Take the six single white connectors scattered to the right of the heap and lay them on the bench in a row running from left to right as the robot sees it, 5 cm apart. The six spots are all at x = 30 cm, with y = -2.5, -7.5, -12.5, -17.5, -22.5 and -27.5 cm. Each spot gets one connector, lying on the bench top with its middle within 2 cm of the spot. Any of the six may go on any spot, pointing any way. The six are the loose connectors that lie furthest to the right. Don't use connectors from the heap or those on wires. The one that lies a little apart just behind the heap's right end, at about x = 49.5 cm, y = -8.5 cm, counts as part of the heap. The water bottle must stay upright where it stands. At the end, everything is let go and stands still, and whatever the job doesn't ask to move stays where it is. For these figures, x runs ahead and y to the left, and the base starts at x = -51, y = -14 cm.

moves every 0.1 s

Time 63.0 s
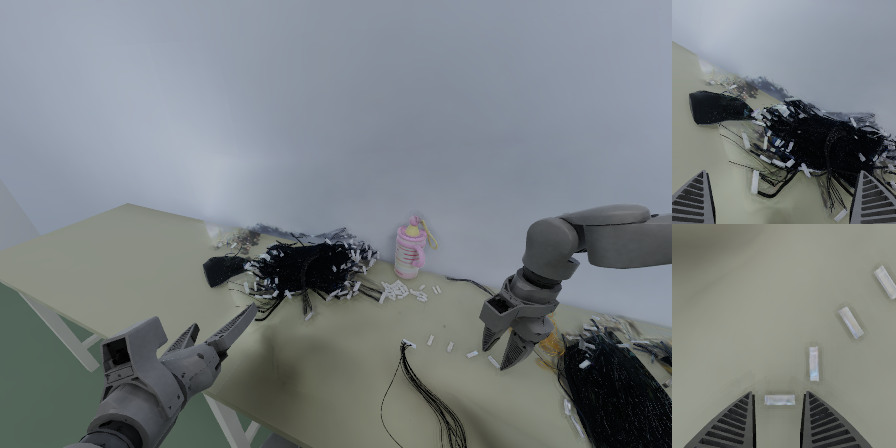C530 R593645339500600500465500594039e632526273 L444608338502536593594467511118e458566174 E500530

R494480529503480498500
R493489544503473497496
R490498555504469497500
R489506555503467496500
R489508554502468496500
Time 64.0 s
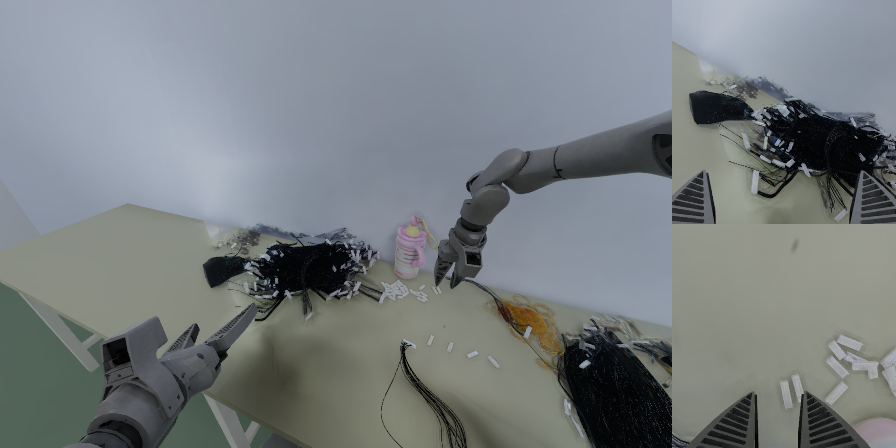C530 R584642397501598520401498513035e608524312 L444608338502536593594467511118e458566174 E500530

R491509523500479497500
R494506510500489498500
R496504500
R498502498
R498502498
R498502498
R498501498
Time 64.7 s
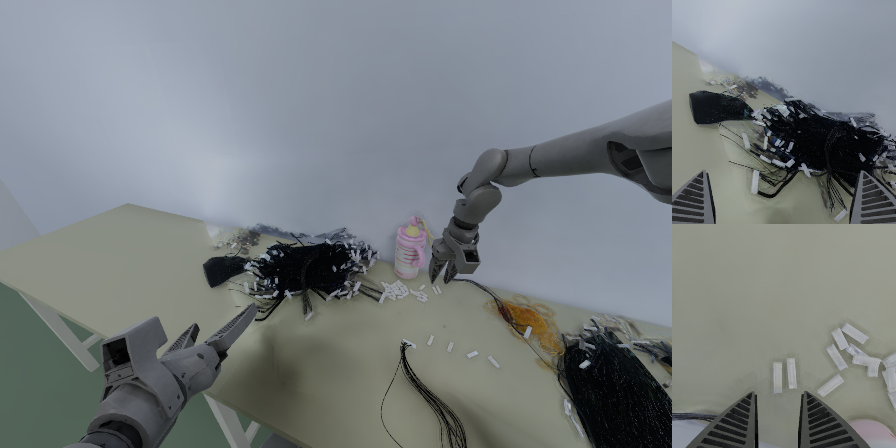C530 R583644401500598520400500500035e602527316 L444608338502536593594467511118e458566174 E500530

hold
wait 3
R501503500500500501495
R502505500500500501495
R503508500500501500492
R502510500500501500492
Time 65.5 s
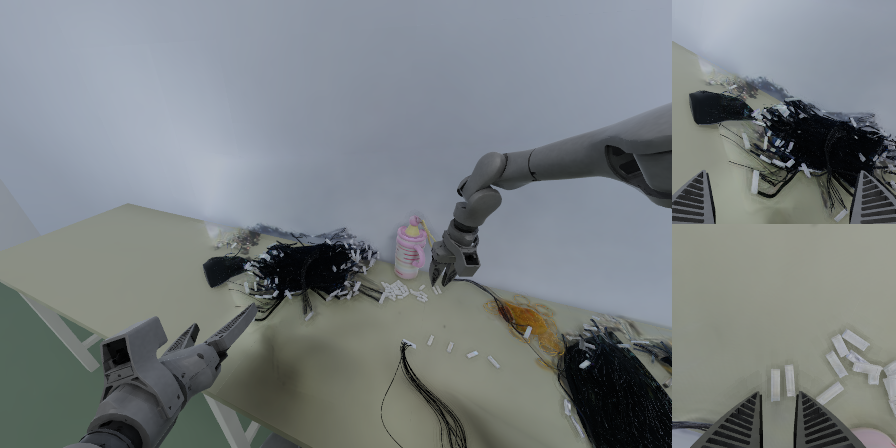C530 R582646401499598519400500499025e602528317 L444608338502536593594467511118e458566174 E500530

R502509502501500500492
R502507502501500500492
R501505501500501500492
R501503501500501500493
R502502500500501500494
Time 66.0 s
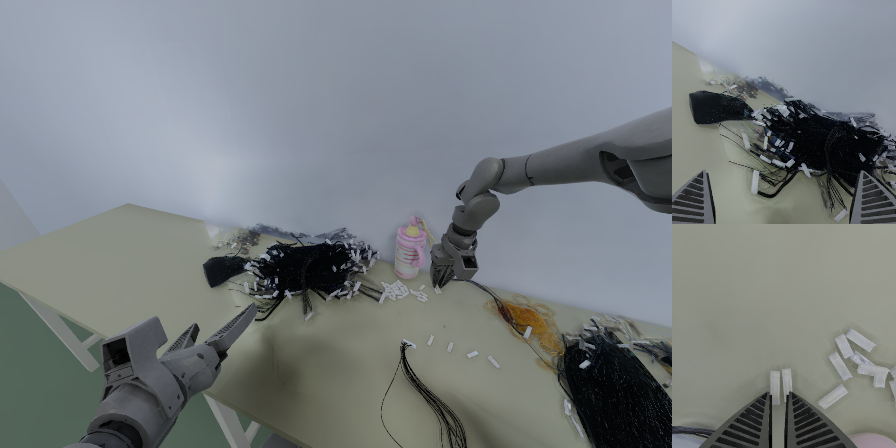C530 R582648401499598520400500499009e602530317 L444608338502536593594467511118e458566174 E500530

R502502499500501500495
R503502497500501500495
R504502495500500500495
R504502492
R506501490
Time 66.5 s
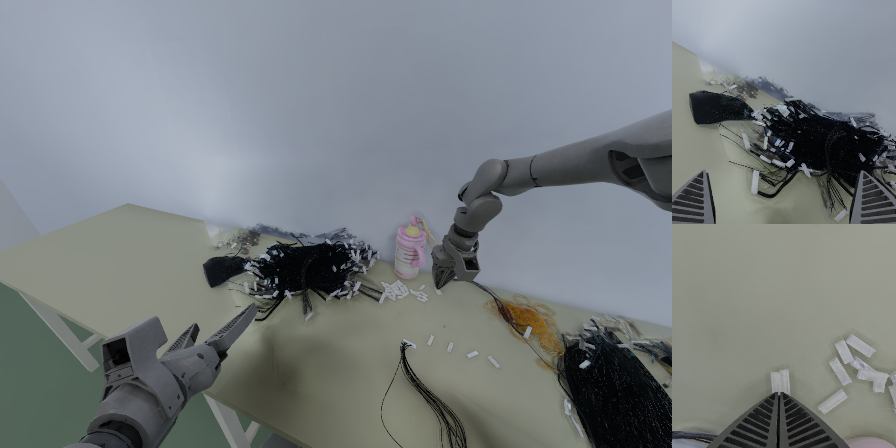C530 R582649400499598521400499499000e604529315 L444608338502536593594467511118e458566174 E500530

R507501489
R508502489499501499506
R508502491
R507501492
R506499494
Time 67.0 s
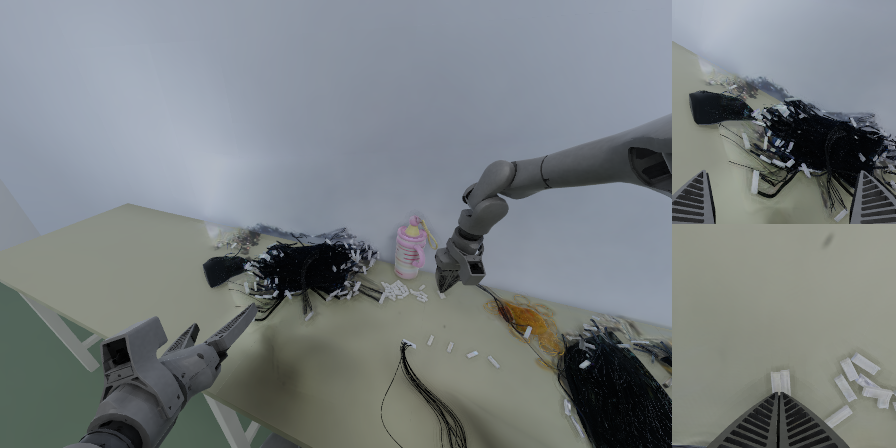C530 R584649396499598520400499499000e607527313 L444608338502536593594467511118e458566174 E500530

R505496497
R503493499
R502492499
R502491499500501500526
R502490499500501500526
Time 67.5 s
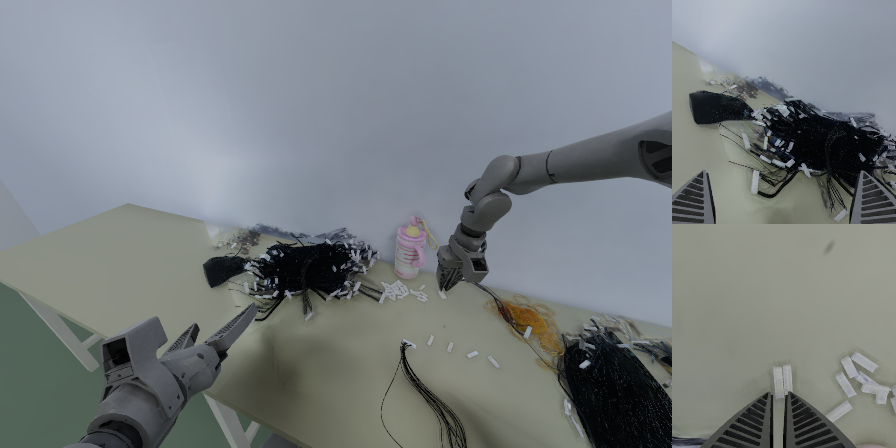C530 R585645396500598520400500499016e608525312 L444608338502536593594467511118e458566174 E500530

R501493499500501500516
R501497499
hold
hold
hold
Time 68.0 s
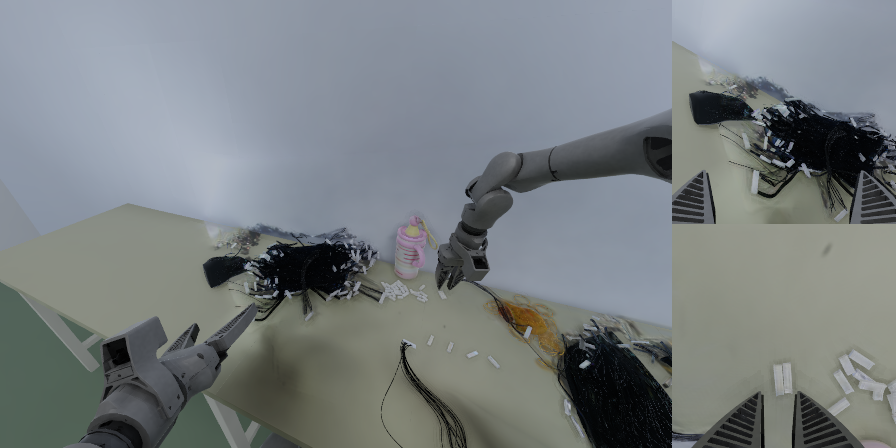C530 R585644395500598520400500499025e608525312 L444608338502536593594467511118e458566174 E500530

hold
hold
hold
R500500500499509501516
R500500499498519502516
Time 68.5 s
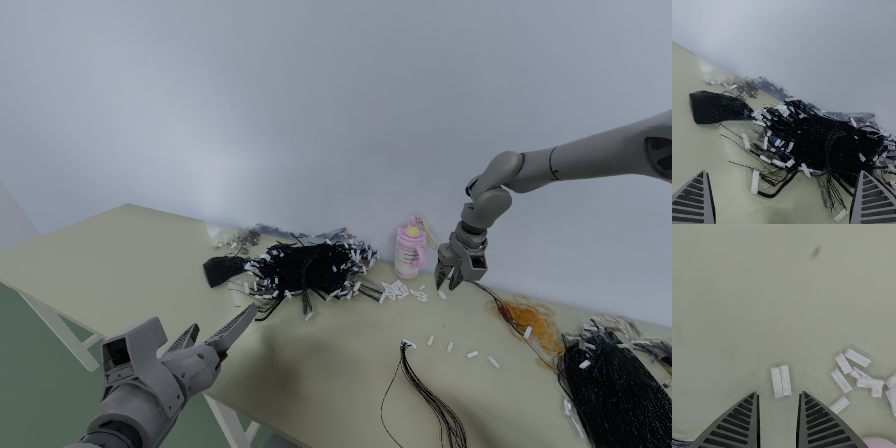C530 R585644394500598518400499509035e608525312 L444608338502536593594467511118e458566174 E500530

R502501501498526502508
R501501501497530502500
R502501502497531503500
R502501502497531503500
R502502501497532502500
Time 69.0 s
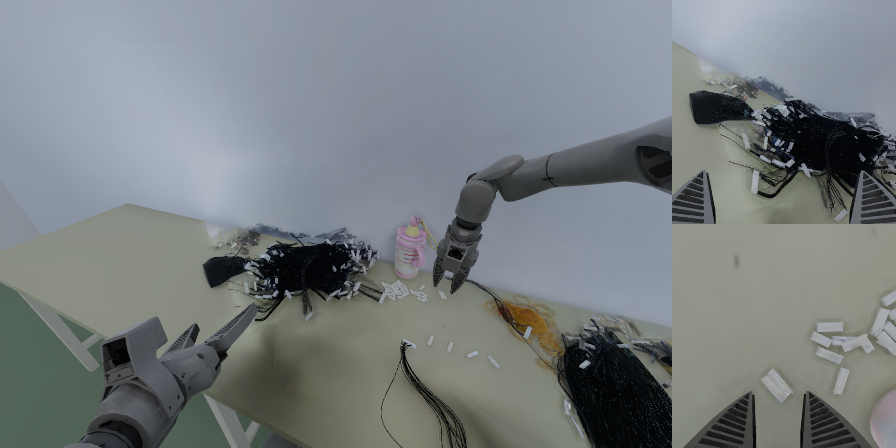C530 R584644394503599511420496560039e608528313 L444608338502536593594467511118e458566174 E500530

R502502501497532502500e500513500
R500502499497532502500e499513500
R503506495496533503500
R502504498496532503500
R503502500497532502500
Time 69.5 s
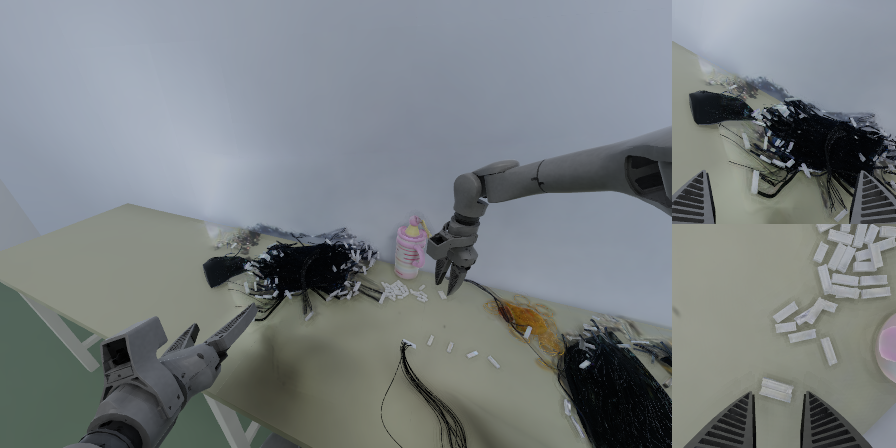C530 R584644393502600503467498595039e606532313 L444608338502536593594467511118e458566174 E500530

R501502500497527502500
R501502499497521501500
R501502500499511500500
R500501501500503500500
hold
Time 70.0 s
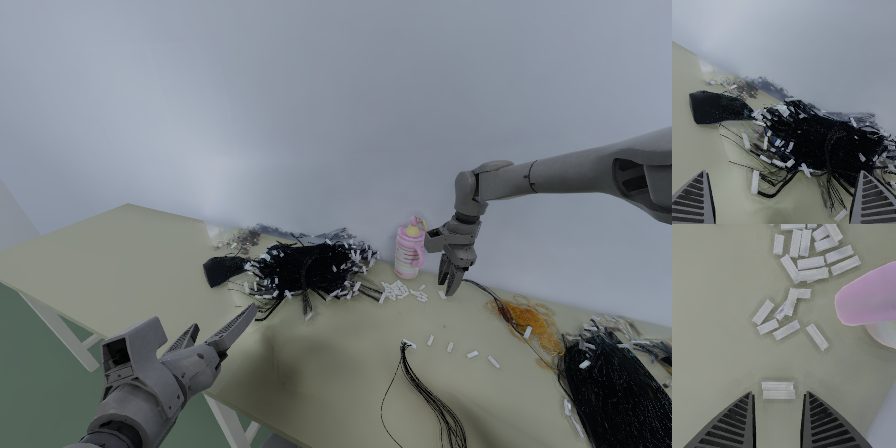C530 R584644393501600500491501600039e604534315 L444608338502536593594467511118e458566174 E500530

hold
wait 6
R504506500
R508512500
R507512500
R504509500
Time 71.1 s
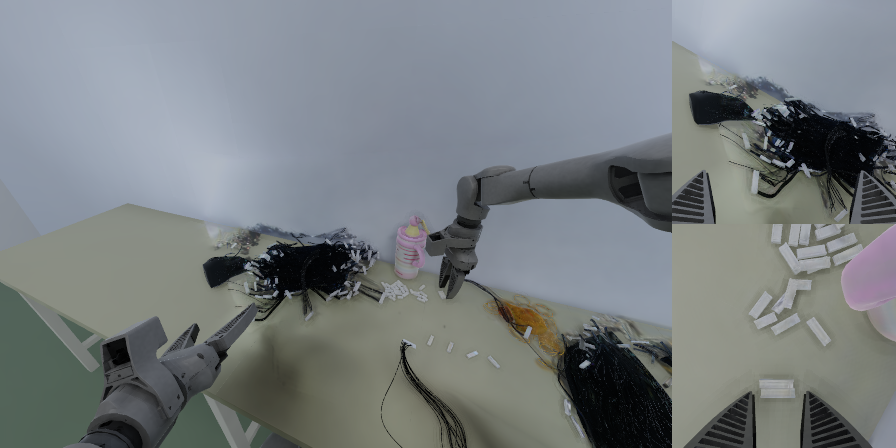C530 R586648393500600499491500600039e604536315 L444608338502536593594467511118e458566174 E500530

R501505500
R501503500
R501502501
R501502501
Re499495501
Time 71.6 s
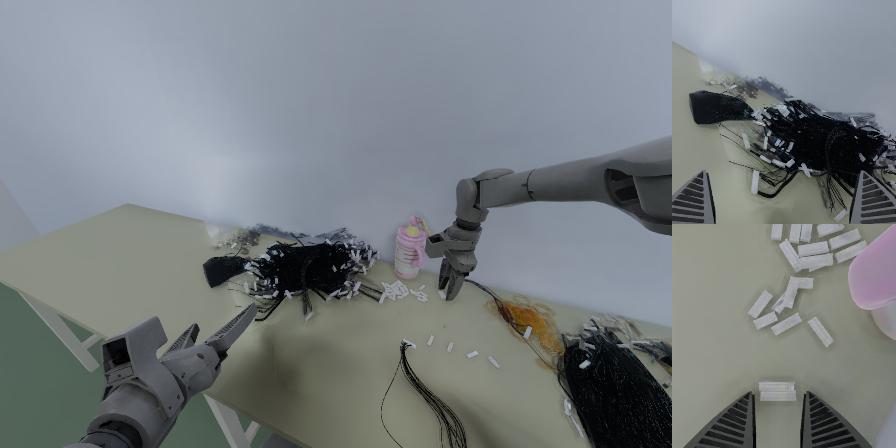C530 R586649393500600499491501600039e604537315 L444608338502536593594467511118e458566174 E500530

Re500494501
R501499502
hold
R503500500
R502500499
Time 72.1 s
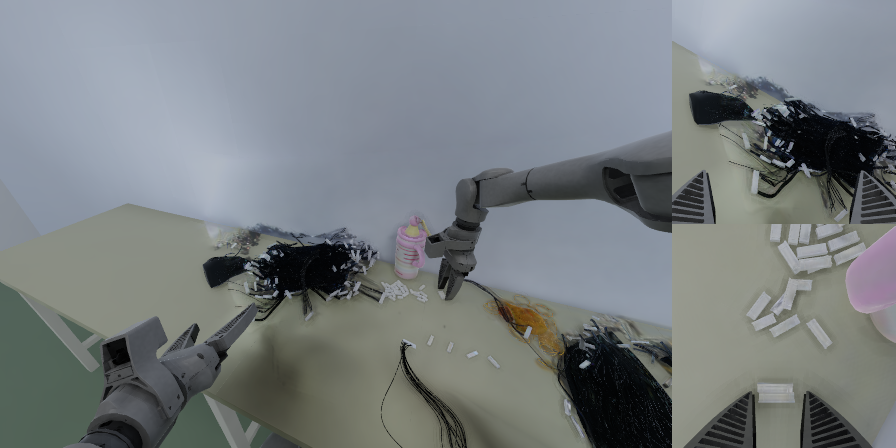C530 R585649393500600500491500600039e603536315 L444608338502536593594467511118e458566174 E500530

R502501499
hold
hold
hold
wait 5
R500501500500500500495
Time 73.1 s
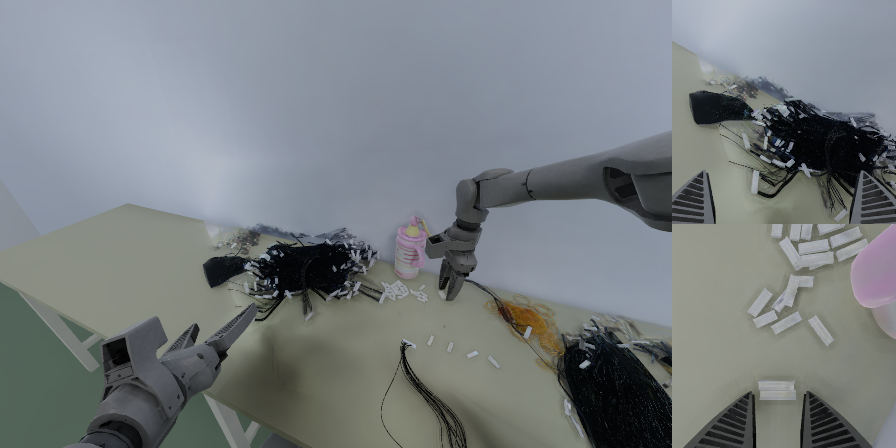C530 R586649393500600500491500600038e603536315 L444608338502536593594467511118e458566174 E500530

R500501500500500500495
R500501500500500500492
R500501500500500500492
R500501500500500500492
R500501500500500500493
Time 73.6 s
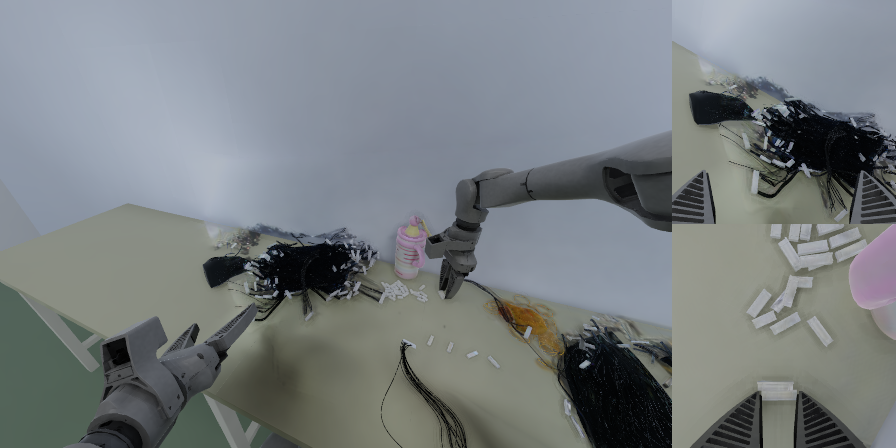C530 R586649393500600500491500600027e603535315 L444608338502536593594467511118e458566174 E500530

R500501500500500500495
R500500500500500500495
R501497500500500500506
R502494500
R503487500
R504481500
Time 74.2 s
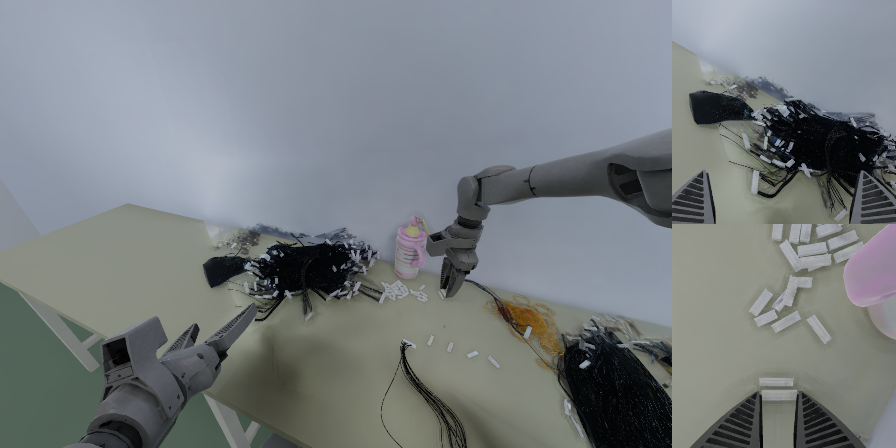C530 R586646393500600500491500600027e604534315 L444608338502536593594467511118e458566174 E500530

R504487501e502487500
R503494501e500492500
R498495504
R498497503
R499498502
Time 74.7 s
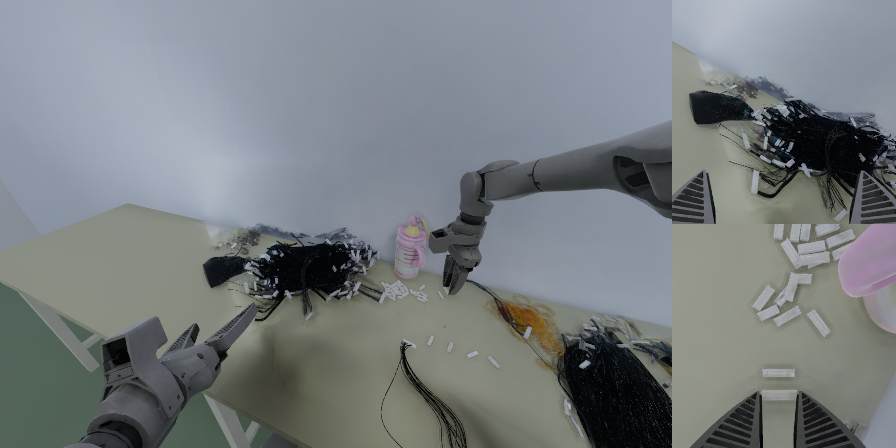C530 R587645393500600499492501600027e604532315 L444608338502536593594467511118e458566174 E500530

R499498502
R499498501
hold
hold
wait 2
R489499490
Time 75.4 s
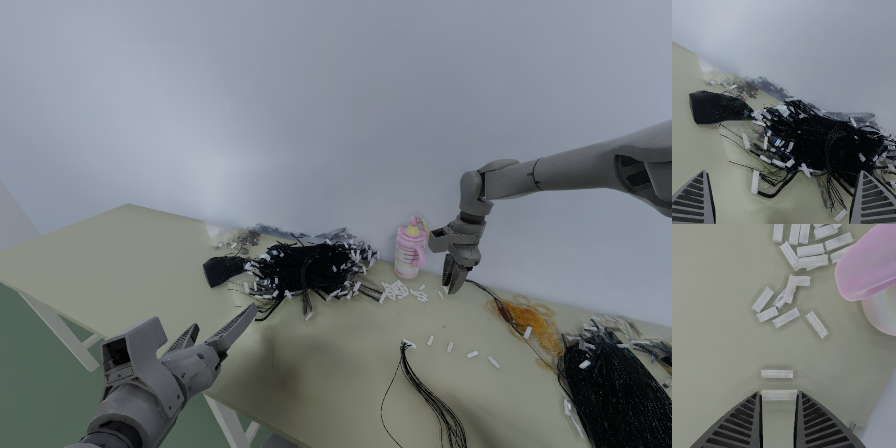C530 R586644393500600500491500600027e605530314 L444608338502536593594467511118e458566174 E500530

R478497480
R467495466
R458494458
R454495454
R454498454
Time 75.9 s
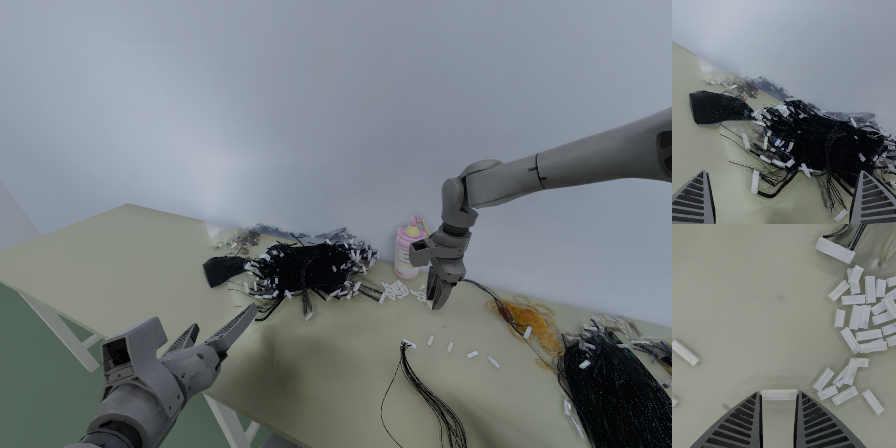C530 R566642374500600500491500600027e609523311 L444608338502536593594467511118e458566174 E500530

R455502455
R457505456e497508503
R471513467e496515504
R486524473
R494519486
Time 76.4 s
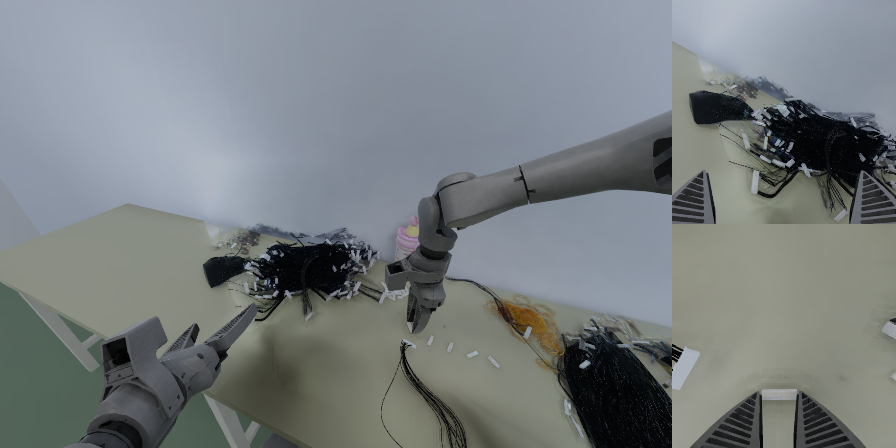C530 R551647360500600501491499600027e607526313 L444608338502536593594467511118e458566174 E500530

R498511492
R500505496
R500503497
R500502498
R500502498
R501501497
R501501497
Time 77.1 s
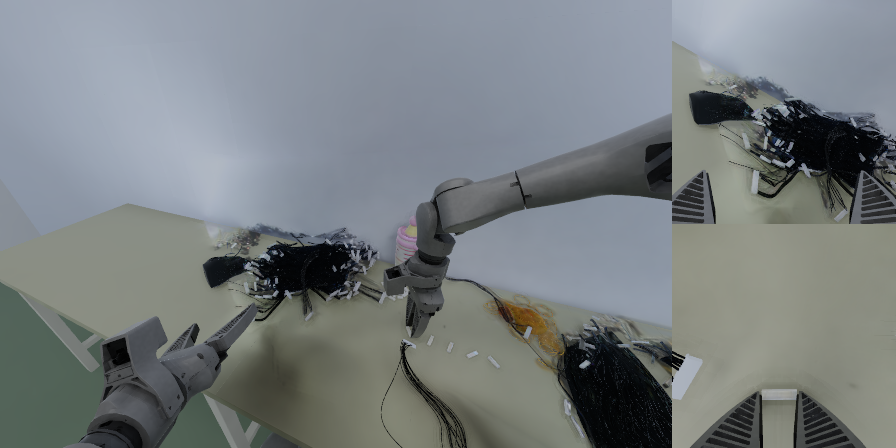C530 R550649359500600500491500600027e607527313 L444608338502536593594467511118e458566174 E500530

R501501498
R500501498
hold
hold
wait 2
R500500500500500500514
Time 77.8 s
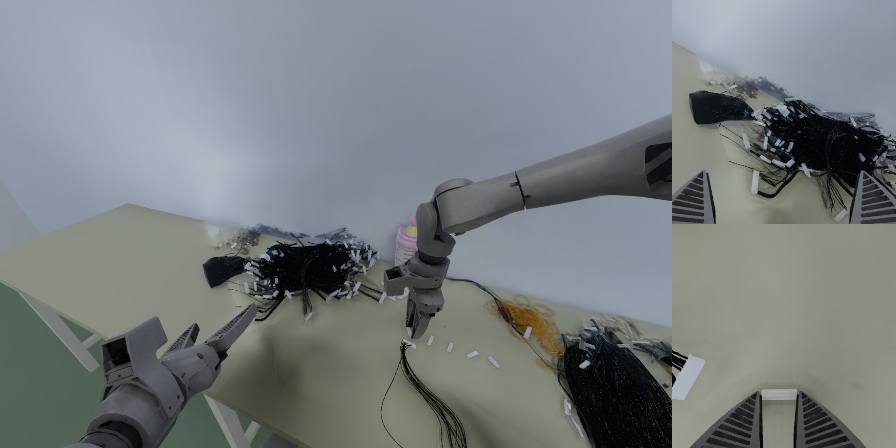C530 R551649359500600500491500600030e607527313 L444608338502536593594467511118e458566174 E500530

R500499500500500500512
R500493500500500500508
R500486500
R509481510
R518479519
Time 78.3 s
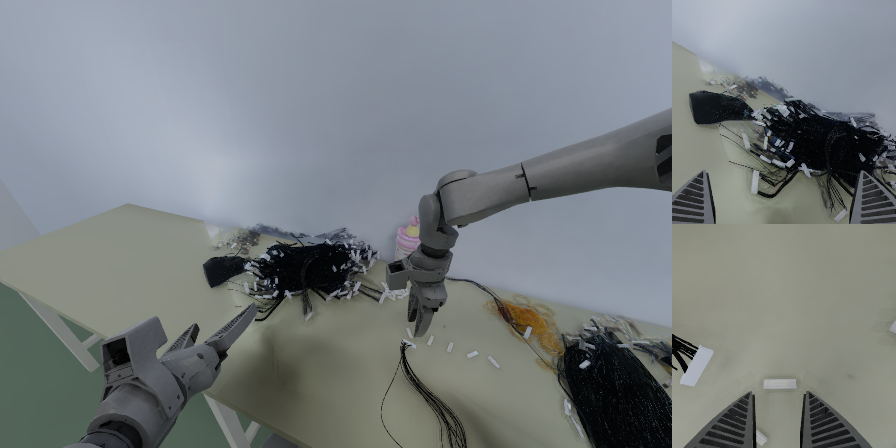C530 R553644360500600499491501600039e608525312 L444608338502536593594467511118e458566174 E500530

R531486536
R539494544
R543500546501501500500
R543503545
R541506541e494520505
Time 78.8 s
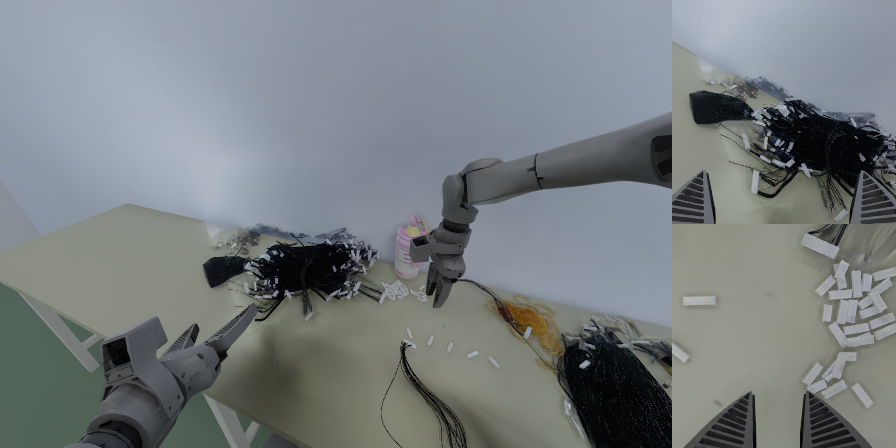C530 R572642382500600500492500600039e608526312 L444608338502536593594467511118e458566174 E500530

R539508538e490523508
R530509527
R521506520
R510503510
R504502503
